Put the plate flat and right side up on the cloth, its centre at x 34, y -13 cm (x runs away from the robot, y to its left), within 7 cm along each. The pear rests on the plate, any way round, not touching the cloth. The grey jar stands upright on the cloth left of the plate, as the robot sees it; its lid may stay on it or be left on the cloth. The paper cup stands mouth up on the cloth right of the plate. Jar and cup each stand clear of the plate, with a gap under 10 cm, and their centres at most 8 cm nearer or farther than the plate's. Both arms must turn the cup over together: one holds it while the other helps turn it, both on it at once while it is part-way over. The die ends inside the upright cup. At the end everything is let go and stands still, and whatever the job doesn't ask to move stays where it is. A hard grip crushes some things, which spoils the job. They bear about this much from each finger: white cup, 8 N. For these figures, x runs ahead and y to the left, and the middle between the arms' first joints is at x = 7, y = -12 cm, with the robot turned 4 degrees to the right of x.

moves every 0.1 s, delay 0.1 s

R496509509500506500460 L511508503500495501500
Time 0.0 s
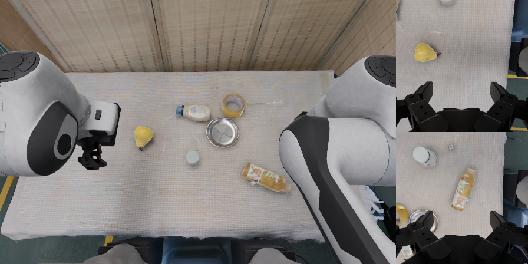C567 R566644298502600498496498400085e561559182 L438645300501600498500498400085e438559183

R493517519499513501460 L521516505499490501500
R485535536498524502460 L542532510499481503500
R478551551495533503469 L559547514498475503500
R475564562493539504485 L571560517496471504500
R474570569492541505495 L575566517495469504500
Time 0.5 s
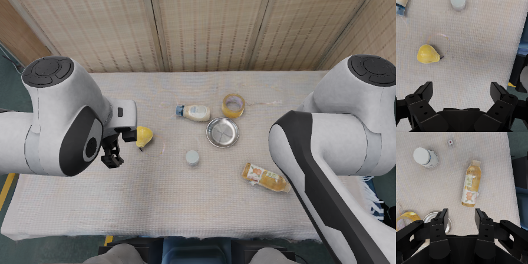C567 R561653308500600500467500406036e561556195 L451653304497600500522501402085e441557190

R475571573492543506500 L577567518494467503500
R474570574492543506500 L578565520494467503500
R474568574493544506500 L579561522495466502500
R473566573494544506500 L579560524495466502500
R473566569494543506500 L573562524495467502500
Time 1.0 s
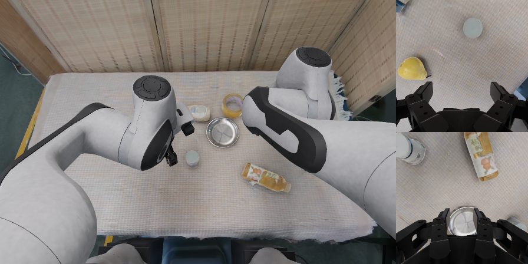C567 R552677333494600497422493437036e561553232 L479674309492600496560501420085e447553216

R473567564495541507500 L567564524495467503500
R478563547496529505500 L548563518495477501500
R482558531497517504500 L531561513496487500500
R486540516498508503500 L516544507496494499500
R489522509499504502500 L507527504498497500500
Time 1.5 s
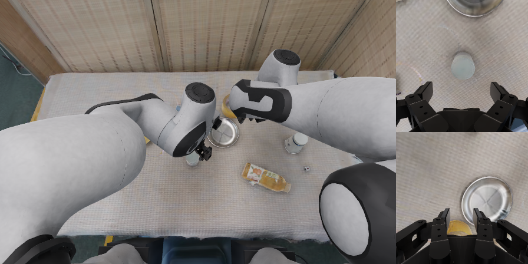C567 R546698348488599496406488467036e562561258 L496694314492599489579500439085e448555243

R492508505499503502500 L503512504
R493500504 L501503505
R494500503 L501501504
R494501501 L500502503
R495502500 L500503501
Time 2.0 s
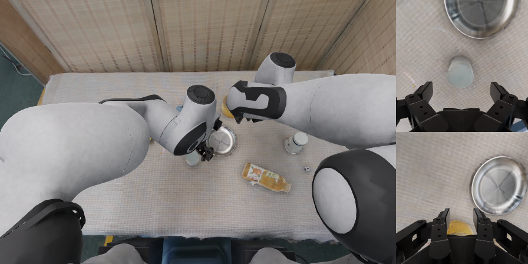C567 R545700350487599496406487469036e562564261 L496696315492599489580499440085e448557249

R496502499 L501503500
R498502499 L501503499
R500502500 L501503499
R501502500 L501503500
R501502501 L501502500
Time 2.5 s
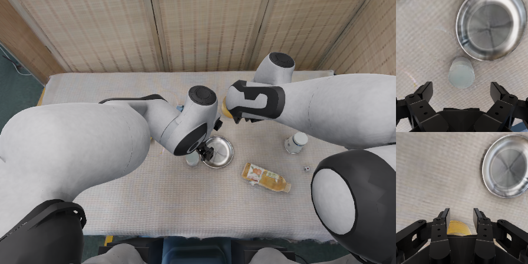C567 R544700349487599496406486469036e562564261 L496697314492599489580500440085e448557249

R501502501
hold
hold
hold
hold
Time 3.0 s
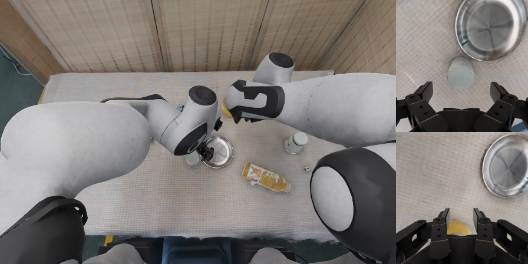C567 R544700350487599495406486470036e562564262 L496697315492599489580500440085e448558250

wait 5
R496503488 L498509498506507494500
R492506476 L496517497512514488500
R486511459 L492528493514518486500
R481514446 L485535489514519487500
R479515441 L485537490509514492500
R481514439503499499500 L489538494505509496500
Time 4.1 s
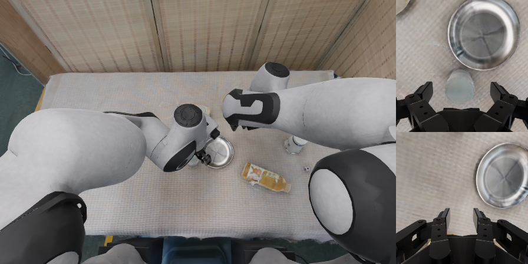C567 R540706341486599493406484470036e561564262 L497704315505600504570500429085e448558252

R486517453503499498500 L495531497501505498500
R491521468503500498500 L501524499
R496518482503501499500 L504516500
R497516491503501499500 L504509503
R498513495 L502505505
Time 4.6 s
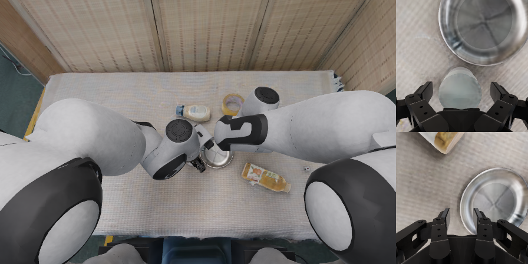C567 R536713328487599493406485469036e559563260 L495715313508600506566499425085e448563260

R497512496 L501503505
R497510496 L500501504
R497508497 L500500504
R497505497 L500500503
R497504497 L500500503
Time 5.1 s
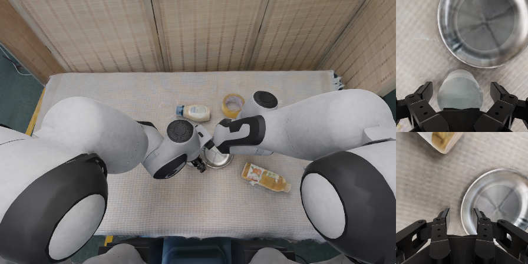C567 R536717328487599494406486469036e559564262 L496716313508600506566499424085e449564262

R497502498 L500500503
R497502498 L501500502
R497502498
R498502497
R499502496
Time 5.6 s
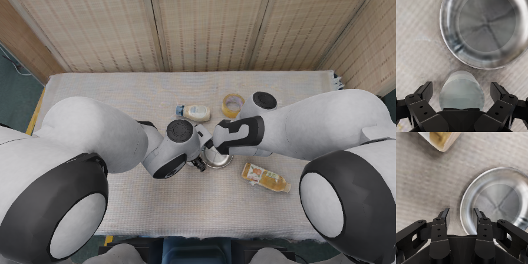C567 R535717328487599495406486469036e559565263 L496716314508599506566499425085e449564262

R500501497
hold
hold
hold
hold
R501499500500500500464 L500500500500500500460
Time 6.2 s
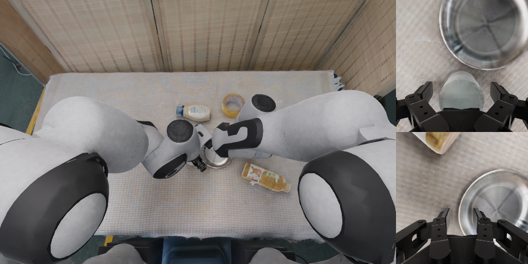C567 R535717327487599496406487469036e558565263 L496716314508599506566499425085e449564262

R501499500500500500464 L500500500500500500460
R501499500500500500467 L500500500500500500460
R501499500500500500482 L499500500500500500460
R501500500500500500487 L499500500500500500460
R501500500500500500487 L499500500500500500460
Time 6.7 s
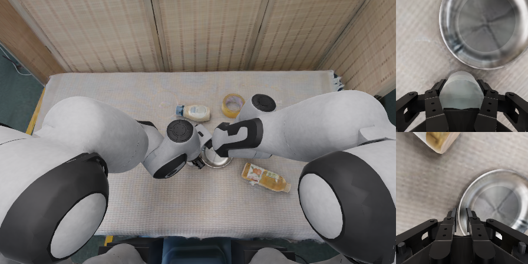C567 R535717327487599496406487469013e558565263 L496716314508599506566499425047e449564262

R501500499500500500487 L500500500500500500460
L500499500500500500460
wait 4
L500487500
L500475500
R499486498497500507490 L488460497500502500490
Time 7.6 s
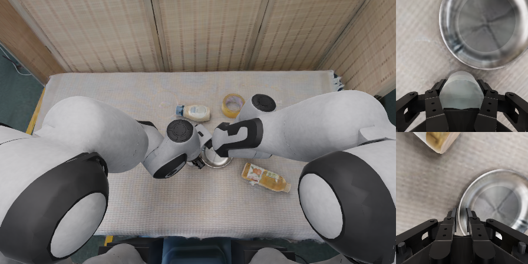C567 R535717327487599496406487469013e559564262 L497716314509599506566499425047e448563259

R497472497495500514490 L472448494500505501490
R494451495492499524490 L446455487501510503490
R492433497491498531488 L424468478502514504490
R480432490493497529490 L411484470502516505490
R468437483496497525492 L409493466502517505490
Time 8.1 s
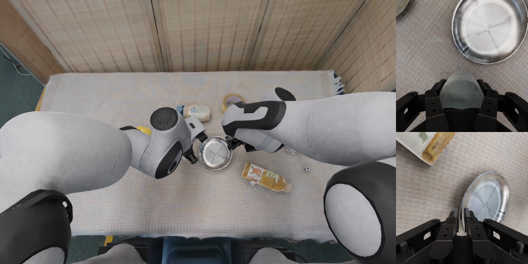C567 R533704324461591486412459475006e563560256 L485703314513599505558496419047e444556247

R451458469498497515494 L413496466502517505490
R438475457499496508495 L417495467501517504490
R433488447500496503495 L427503471501515504490
R434493443501496500495 L435511474501514503490
R448504453504497495495 L455522479501509502490
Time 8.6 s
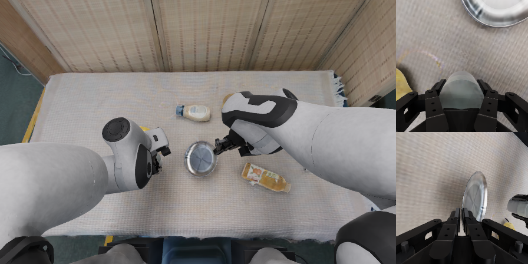C567 R515696312449584482419446477005e560556246 L459705307511599504542499409047e444553237

R460513463506498490495 L472530484500505501490
R479525479507499485495 L487530488
R490533490507499482495 L496528490
R497538498506499482495 L498523492499503499490
R497542501505499483495 L498516495
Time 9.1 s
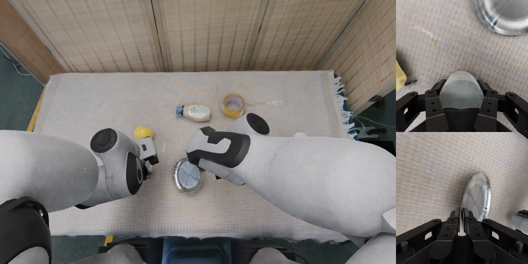C567 R506704301467594490411465472006e553556243 L451713303510599504538500408047e440555245

R495542500502499489494 L497511497
R493540498500498495493 L497508498
R493531497498498499493 L496506499
R494521499498498500492 L496504499
R492513501498498500492 L496504498
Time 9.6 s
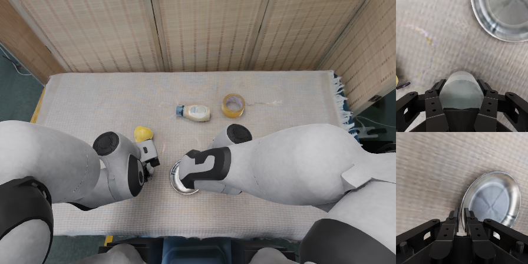C567 R507714301476597494407475472008e552559252 L451715302510599504538500408047e438557249

R491508502498497500492 L496504498
R491506502499497500492 L496504498
R491506501498497501492 L496503498
R492506501 L497503498
R493505501 L499501499
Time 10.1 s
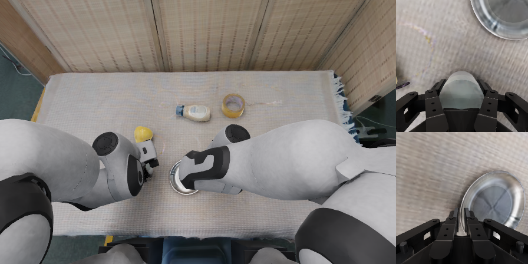C567 R506715301476597493408475470008e552560254 L450716302510599504536500407047e438557250

R495503501
R497501501
R499499501
R500498501
R500498501
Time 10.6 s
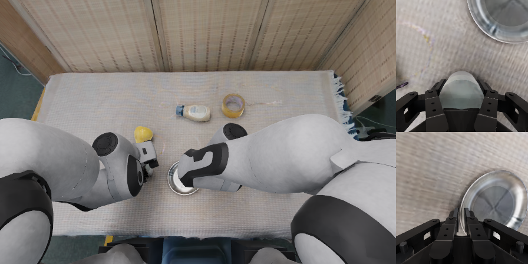C567 R504717301475596491408474470008e552562256 L450716302510599504536500407047e438557250

R500498501
R500498500
R501498500
R501498500
R501498500
R501498500
R501498500
R501498500501500500514 L500499500500500500538
R501498500501500500514 L500499500500500500538
R501498500501500500514 L500499500500499500538
R501498500 L500499499500499500532
R504484501 L498485499500499500521
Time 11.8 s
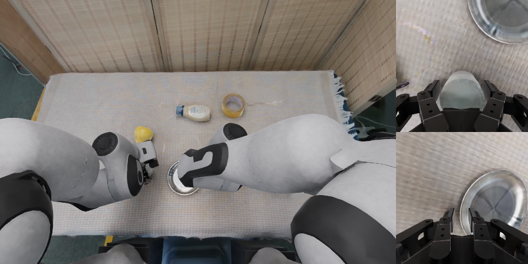C567 R504717301475596491408474470022e552561255 L450716302510599504536500407076e438556248

R508471503 L497471498500499500509
R520454506500498498540 L494448501
R532441508499496496540 L490429504
R551447513496487487540 L487429517500489504500
R565459516493479479540 L487436526500476506500
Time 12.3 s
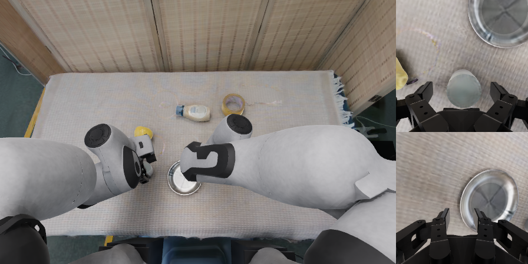C567 R509704304478597488410476464049e553557247 L450703305513599502538497408085e443553236

R574476519490474474536 L487453538498464506500
R575488524488472472523 L489469546496458506500
R573497527487471473511 L490480553494455505500
R570502528486471473500 L492485558494454503500
R568505529485471473500 L495492559494454501500
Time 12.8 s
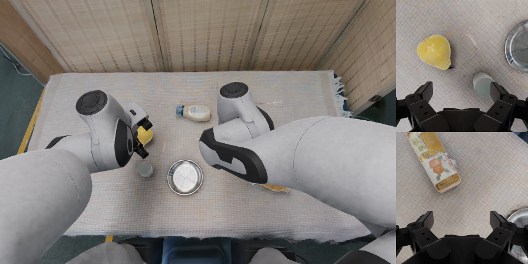C567 R539695311522595477426501432085e556556243 L445686321501600505578502438085e448552227

R568507530485470473500 L497498558494453500500
R569506531485469473500 L499516544494466499500
R569504531485469473500 L500531531495479498500
R569502531485469472500 L502532516496490497500
R569500531485468472500 L501526507497494497500
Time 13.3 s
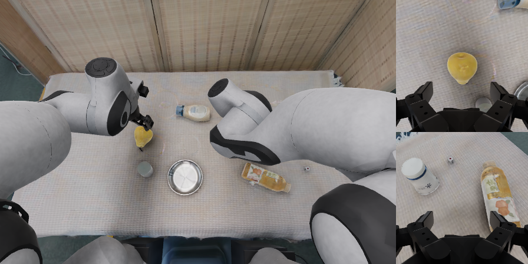C567 R566695322563575480461508408085e558561256 L444688337499600501596501472085e438554241

R568502529485469472500 L499515504498496499500
R568504527486470473500 L496507503499497501500
R559511519490479481500 L495503503500498503500
R551517511493488489500 L495502502500498503500
R533514505496495495500 L497503501
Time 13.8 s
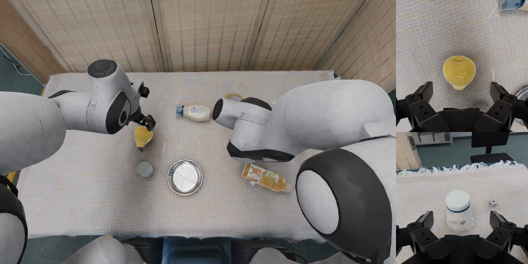C567 R590696330585552496495502400085e558566264 L444691338501600500596499474085e432556246

R518509503498497498500 L499503500
R507504504 L501503500
R503502505 L502503500
R502502505 L502502500
R502502504
